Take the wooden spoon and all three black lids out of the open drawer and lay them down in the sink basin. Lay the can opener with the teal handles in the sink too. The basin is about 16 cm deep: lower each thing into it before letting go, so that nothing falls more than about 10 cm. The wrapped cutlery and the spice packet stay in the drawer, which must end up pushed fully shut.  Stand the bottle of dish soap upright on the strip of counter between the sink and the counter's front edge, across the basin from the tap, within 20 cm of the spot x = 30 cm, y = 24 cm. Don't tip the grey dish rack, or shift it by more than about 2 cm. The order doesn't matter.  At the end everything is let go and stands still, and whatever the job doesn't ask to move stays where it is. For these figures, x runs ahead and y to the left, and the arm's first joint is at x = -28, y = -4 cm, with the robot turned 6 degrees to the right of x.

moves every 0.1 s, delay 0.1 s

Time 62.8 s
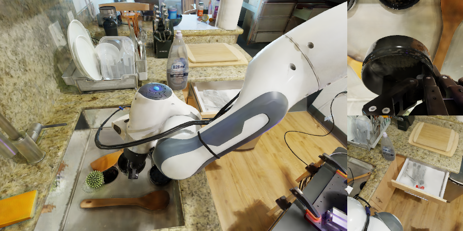C543 R464643322470595496511500401007e588528310

R489551505505499501493
R489535503505499501493
R490526503505499501493
R491514503504499500493
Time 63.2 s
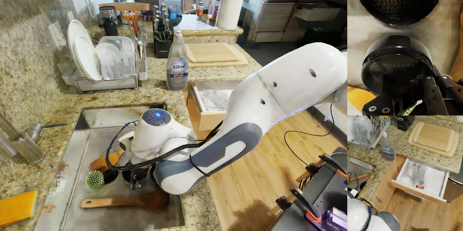C543 R463658322470595496511500401007e584540311

R493506504504499500493
R494501504504499500524
R495498503504499500524
R497498502504499500523
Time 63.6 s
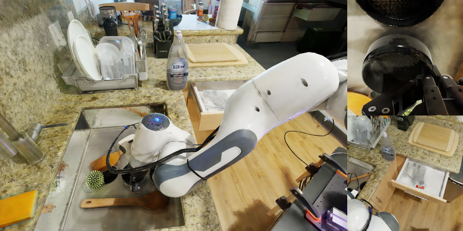C543 R462660322469595497511500401012e584543310

R498499502504499499515
R499501501504499499506
hold
hold
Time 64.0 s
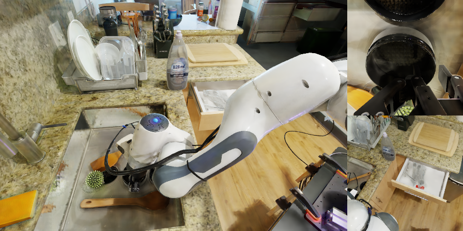C543 R461659323469595499513503401031e584543310

hold
hold
hold
hold
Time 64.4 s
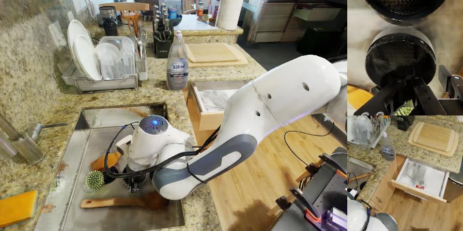C543 R461660323469595500513504401031e583544309

hold
hold
hold
hold
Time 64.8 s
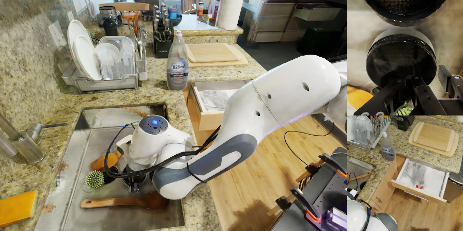C543 R461660323470595500512504401031e583544309

hold
R503480499
R506462499
R511435499499500500507
R519413498499500499507
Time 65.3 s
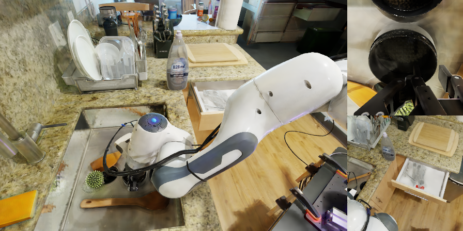C543 R460656323469595501512505401032e584541309

R529400495498500499509
R537396493497499499500
R555407480496499499509
R569421467495498499505
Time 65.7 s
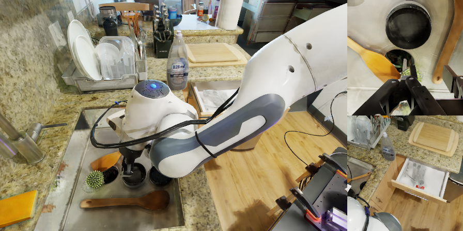C543 R460629324466594501512505401043e590524309

R586449451495498499508
R596470440495498500500
R602486435496499501506
R604494434496500502500
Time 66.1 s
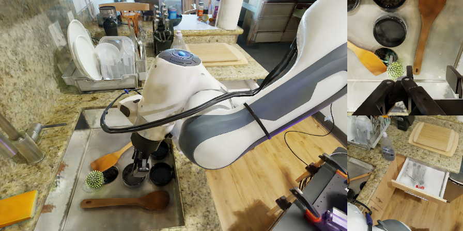C543 R475612311466594496514500401052e603503306

R604496436497500503507
R602494438498500503505
R596493437498501503508
R590491435499501504500
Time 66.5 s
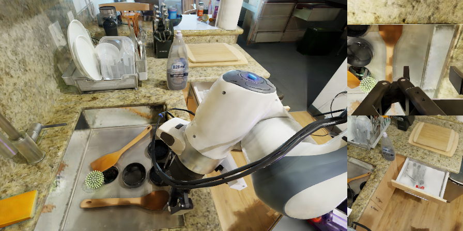C543 R501613287465593490515495401061e617489298

R578491431499501504507
R569492428500501505500
R555492423500501505508
R543493419499501505500
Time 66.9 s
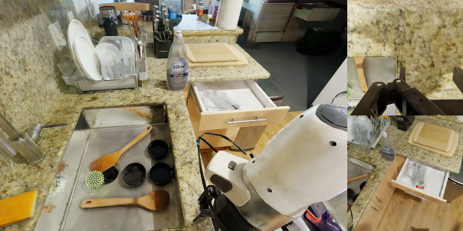C543 R517612266464592487516492402069e626482290

R528493417499501505507
R517494417498501505500
R507495424498501505507
R500495429497500504500
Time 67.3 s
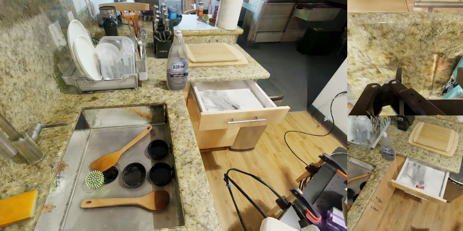C543 R525610239461591487516493402077e629481282

R497498453497500503500
R497503476
R498505494
R500505502
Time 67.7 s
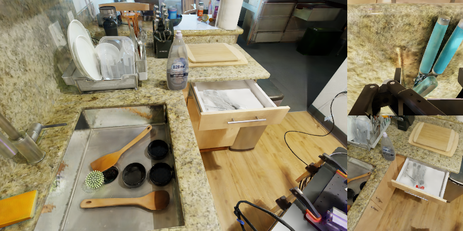C543 R524608224458589485516491402080e628482277

R502504501
R504503499
R504502498
R504501498
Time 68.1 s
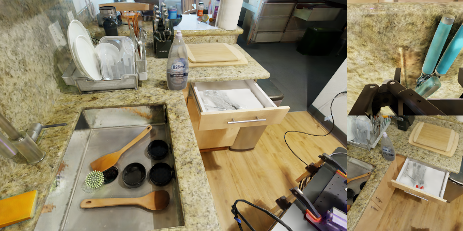C543 R523609225458590485516491402080e627483277

R503501499
R502500500
R502500501
R502500501
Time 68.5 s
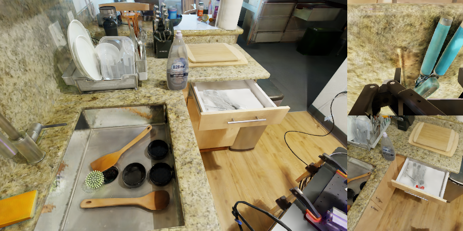C543 R524609224458590485516491402080e627483277

hold
hold
hold
hold
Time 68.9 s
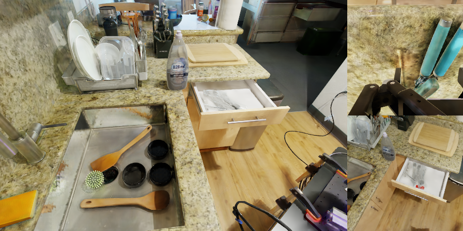C543 R524610224458589484516490402080e627483276

hold
R494508489500500501500
R488518478499499502500
R479527470498499502500
R470535465497499502500
R464536471
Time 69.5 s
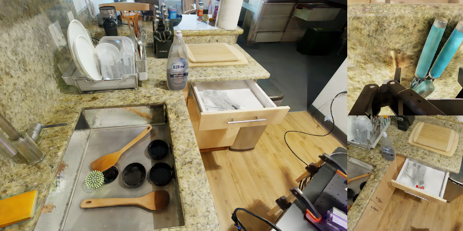C543 R523614219456588482518489402080e622486273

R462534479
R466530485
R471525489
R480517491
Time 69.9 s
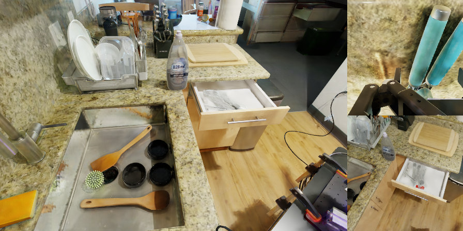C543 R516621215456588481518488402080e614492269

R486510492
R490505493
R492502494
R493501495500500501460
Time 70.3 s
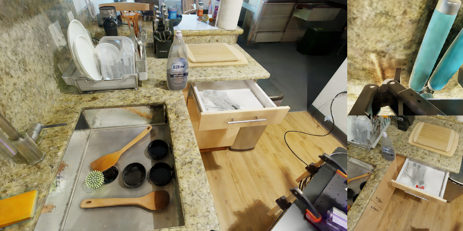C543 R513624214456588481518488402080e611495267

R494502496501500501460
R495502496501500500460
R496503497500500500460
R498502499500500500460
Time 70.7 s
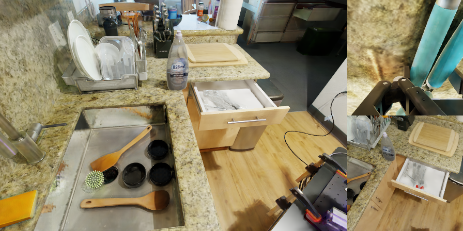C543 R512624213455588481518488402057e611495267

R499503500500500500460
R501503501501500499460
R501503501501500499460
R501503501
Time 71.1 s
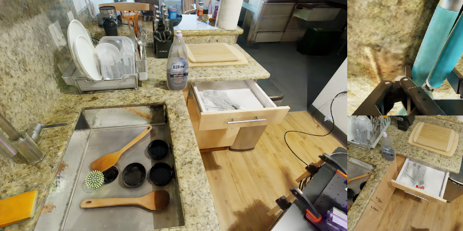C543 R511624213455587481518488402055e610496266

R501503501
R501503501
R501503501
R505490506
R509478511
R508472529
R506465547
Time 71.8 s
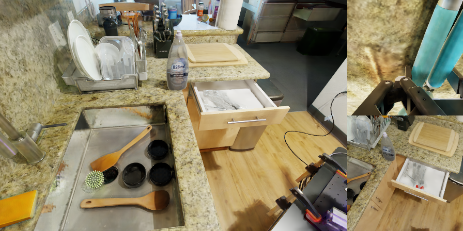C543 R512624213456588481518488402054e610495268

R505466544
R505469533
R508474516
R510478504
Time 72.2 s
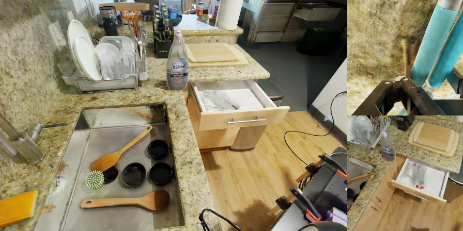C543 R510621224457588482517488402054e611493276

R510480500
R508480502
R505480505
R502482505
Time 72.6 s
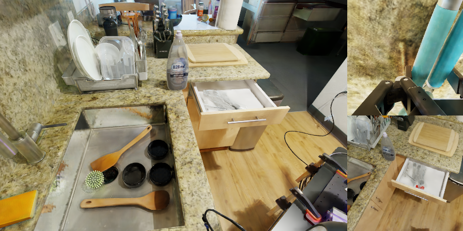C543 R512619223458589481518488402054e613491276

R500486504
R499492502
R498498501
R498502500
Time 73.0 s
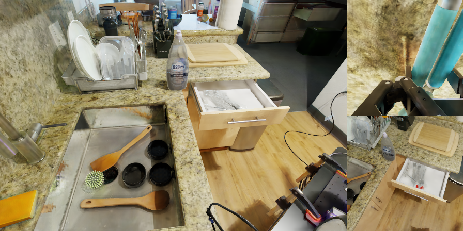C543 R513615224456588482518489402054e616489277

R498504499
R497504498
R497503498
R497503498
R497503498
R497503498
R497502498
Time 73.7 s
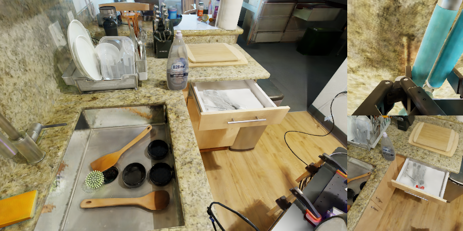C543 R514615225456588482518489402054e617488277

R496501498
R496500498
R497499498
R498499498
